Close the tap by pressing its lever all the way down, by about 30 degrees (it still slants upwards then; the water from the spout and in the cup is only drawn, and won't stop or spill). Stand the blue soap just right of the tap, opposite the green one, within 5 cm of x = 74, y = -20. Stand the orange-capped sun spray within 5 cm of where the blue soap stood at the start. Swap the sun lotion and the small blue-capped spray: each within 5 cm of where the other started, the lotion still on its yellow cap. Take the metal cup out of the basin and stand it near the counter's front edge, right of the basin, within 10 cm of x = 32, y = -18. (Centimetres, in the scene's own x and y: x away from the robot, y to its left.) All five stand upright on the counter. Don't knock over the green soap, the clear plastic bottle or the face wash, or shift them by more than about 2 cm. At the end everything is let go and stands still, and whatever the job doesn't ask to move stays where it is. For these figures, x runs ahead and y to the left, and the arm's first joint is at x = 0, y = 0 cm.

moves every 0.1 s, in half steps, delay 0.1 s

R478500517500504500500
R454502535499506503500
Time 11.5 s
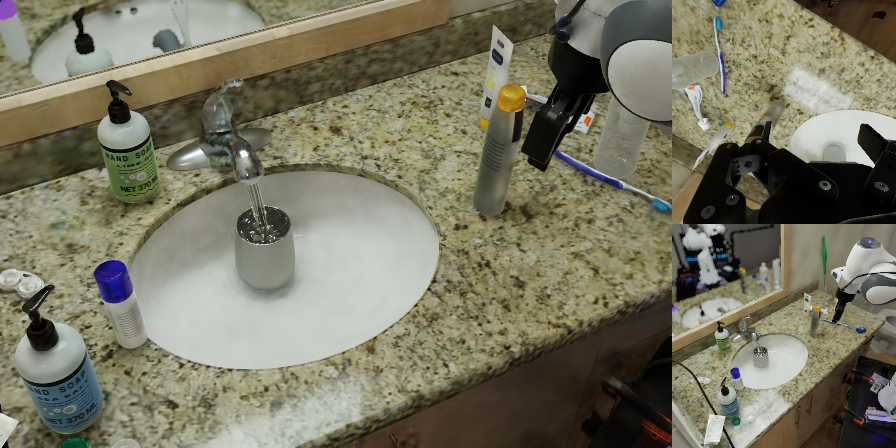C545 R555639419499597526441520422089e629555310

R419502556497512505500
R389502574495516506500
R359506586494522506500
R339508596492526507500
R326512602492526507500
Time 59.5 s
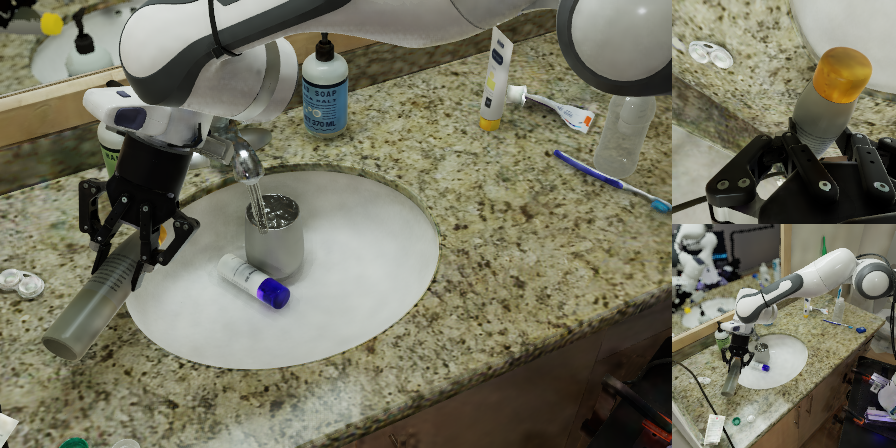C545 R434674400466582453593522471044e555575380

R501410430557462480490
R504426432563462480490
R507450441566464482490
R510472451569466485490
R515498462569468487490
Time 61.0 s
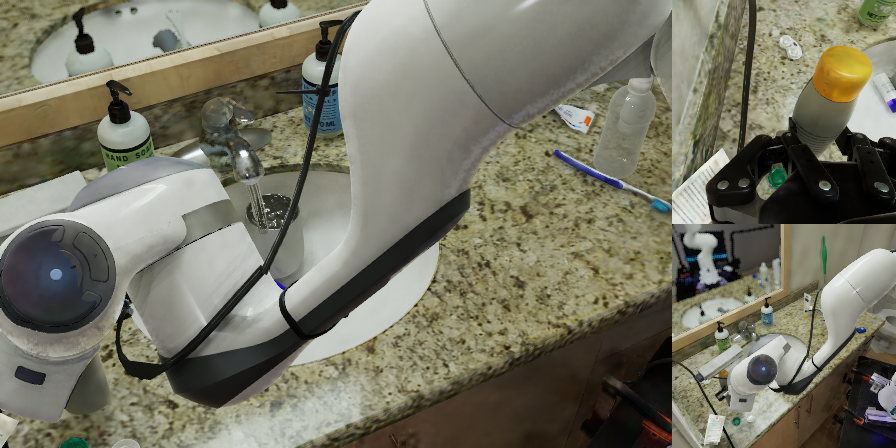C545 R428663376467577554584498554044e554560347

R508478491534466523490
R506494494527472519490
R505506496522478516490
R504522499514486512490
R501534502509492508490
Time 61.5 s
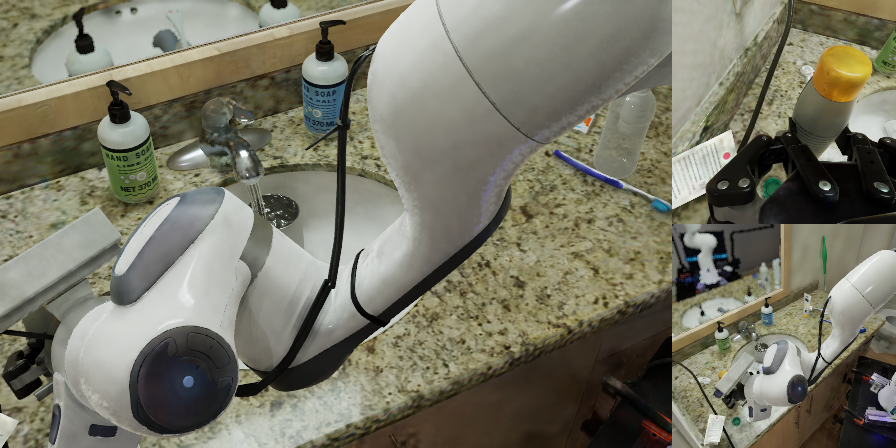C545 R427663374446560559571495570044e556558344

R499538503504498505490
R495540506
R494536506
R494530508
R492518509
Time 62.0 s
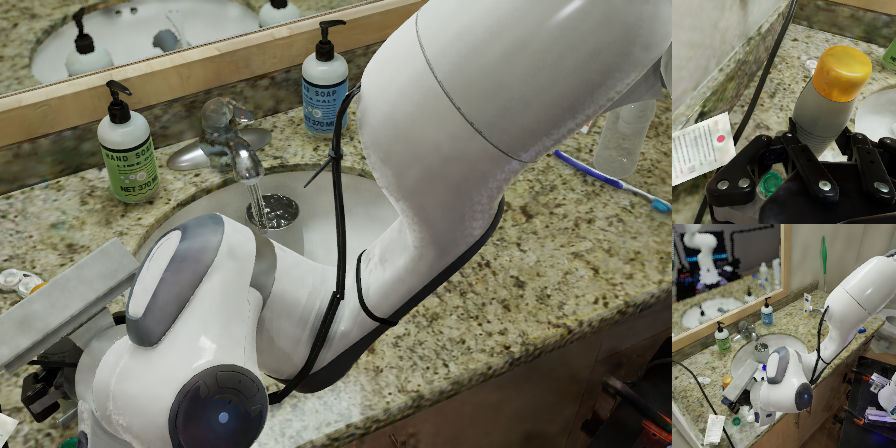C545 R428669373443558558569495572044e554559344

R492512509
R492512509
R492512509
R492512509
R492512509
R492512509
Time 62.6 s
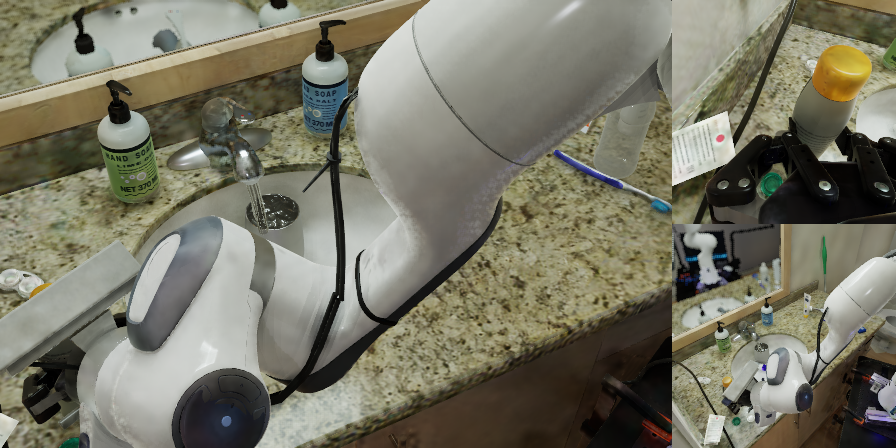C545 R428669373443557558569496572044e554560344

R494512508
R495512506
R499512504
R503510501
R504510499
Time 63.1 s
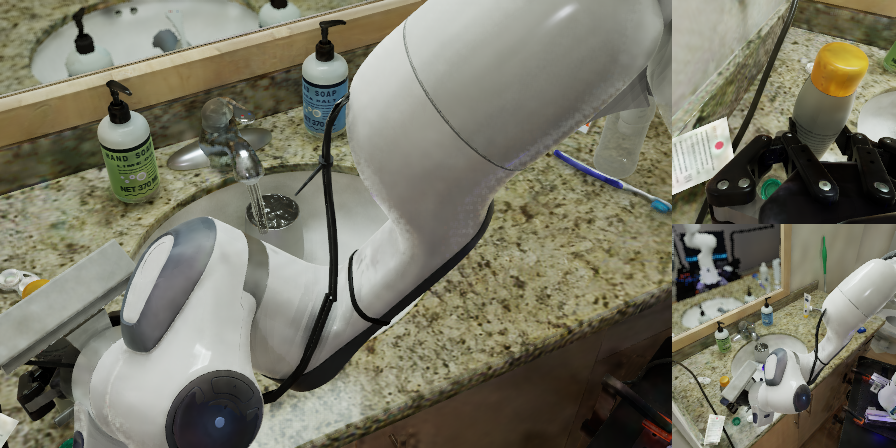C545 R426670374442556559570496572044e553561343

R506510498
R506510498
R506510498
R506510498
R506510500
R506510500
R506510498
R506510498
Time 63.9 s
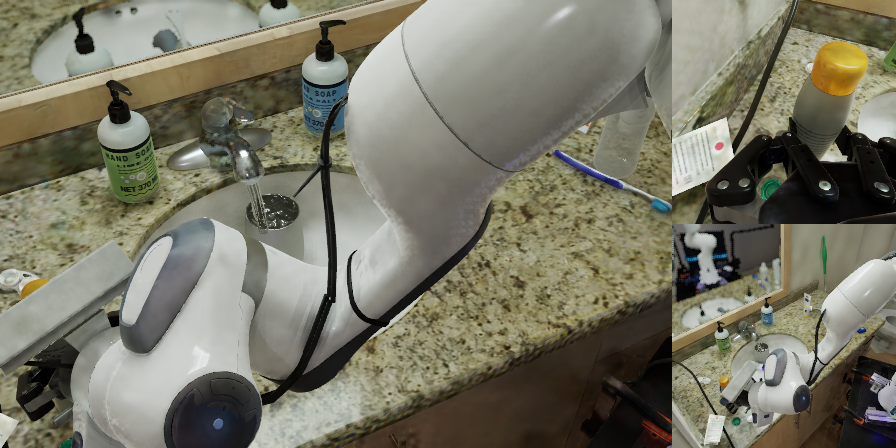C545 R426670374442556559570496572043e552561343

R508512498
R510514497
R510516497
R510518497
R510518497
R511518496
R511518496
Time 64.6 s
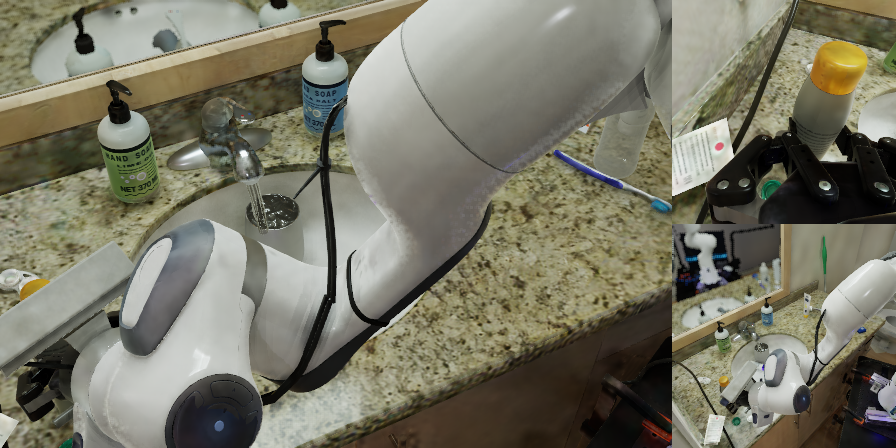C545 R426670374442556560570496572043e552561343

R511518496
R511518496
R511518496
R511518496
R511518496
R511518496
R511518496
R511518496
R511518496
R511518496
R511512496
R511504496
R511504496499500496537
R511504496499500496537
R513504496499500496537
R515498495499500498529
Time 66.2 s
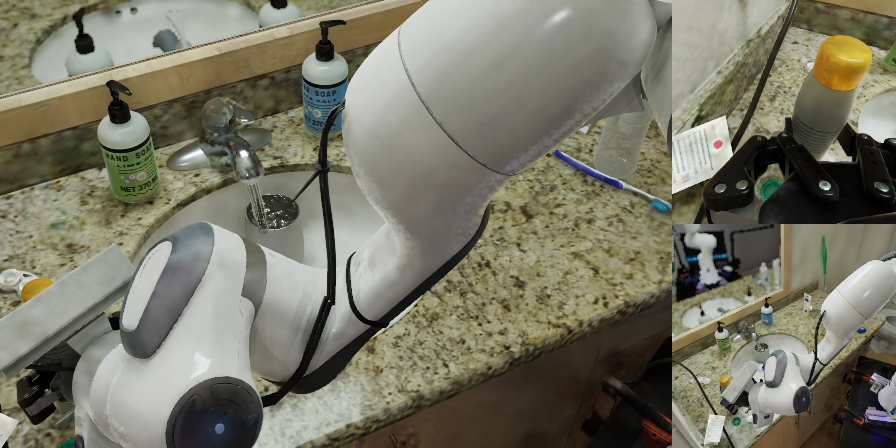C545 R426671374443556560570495572055e552561343

R528472483500500500520
R541454471498500501512
R565440459497506499500
R583428451495510497500
R598434465493522492500
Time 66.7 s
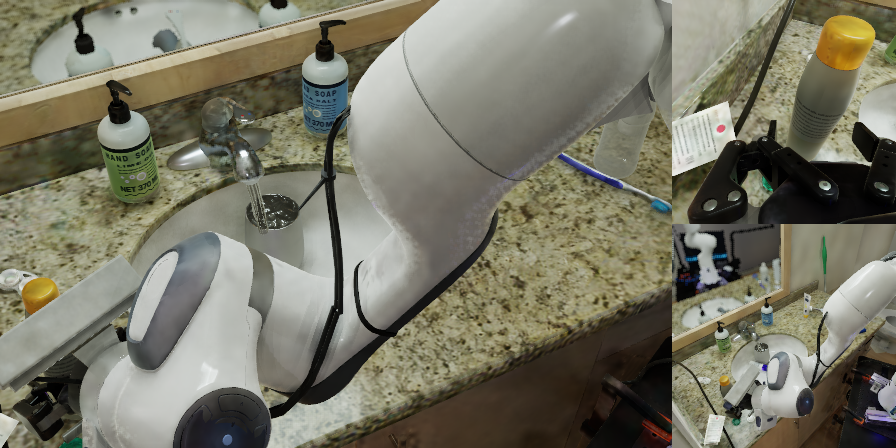C545 R429672371444558559570496571080e553560342

R605444482490532486500
R616468508483546480500
R621486525476556478500
R619500541472560477500
R615506548468562478500
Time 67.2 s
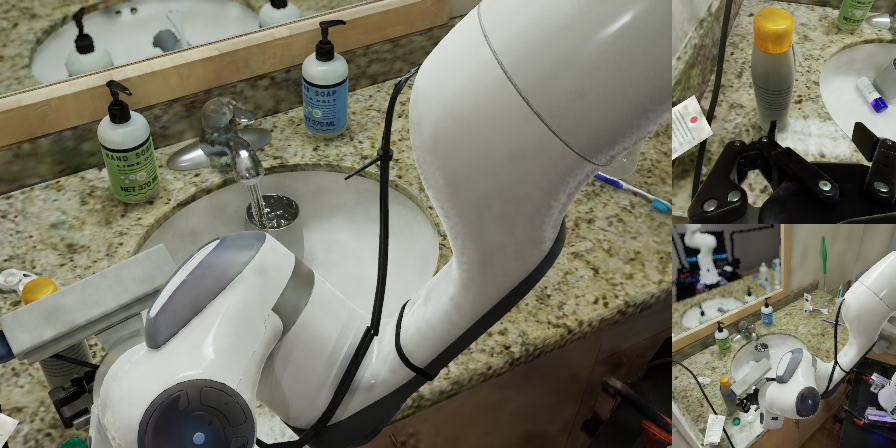C545 R445668370466569564587496550080e562555340

R610508558463562482500
R605506568460564485500
R596502579457562490500
R587496586454562493500
R580490595453562498495
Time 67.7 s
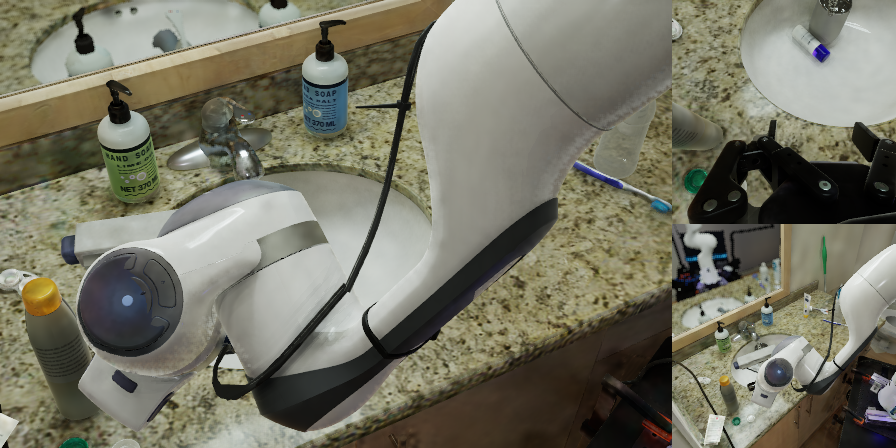C545 R464675382500585553599494509080e564554344

R573484601453560502495
R563480610452560508492
R559478616452558513500
R551478623451558517492
R544480629450556522500
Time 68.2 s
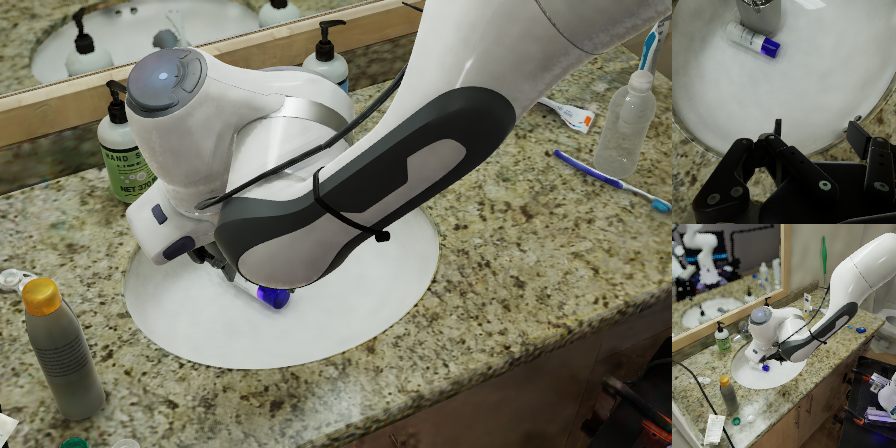C545 R478676404514596522595493468070e566554353

R532488630451554526494
R522498631453554529500
R508514627456554534494
R497526625457554538500
R489538621461552542495
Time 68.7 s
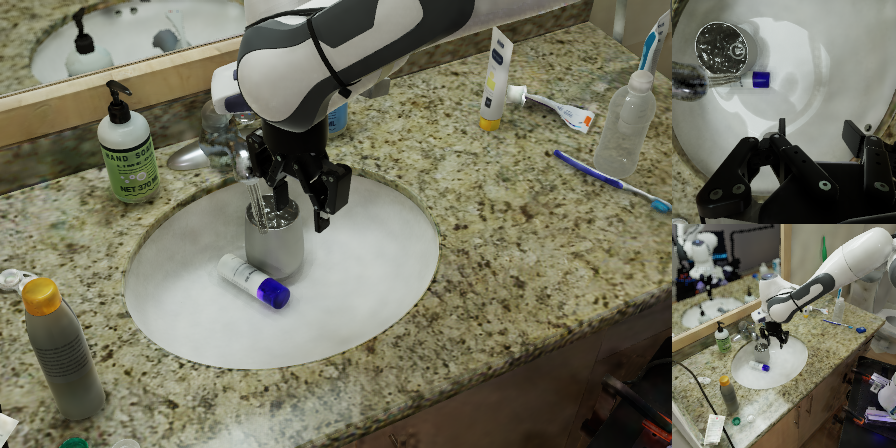C545 R487678429500600490575494435061e567558365

R484544618464552545500
R482540610472548546500
R479534601478544544500
R477520580487534540500
R475508562492526534500
